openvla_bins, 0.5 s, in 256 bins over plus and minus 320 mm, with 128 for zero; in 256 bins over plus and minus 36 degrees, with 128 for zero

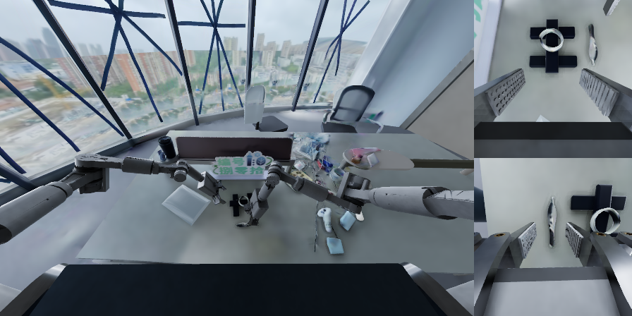R 65 312 695, -21 73 66, -6 -68 73, 46. L -74 224 779, 51 60 61, 6 69 -72, 78. Base. Camera 811, 0 -73 -68

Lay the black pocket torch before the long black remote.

done
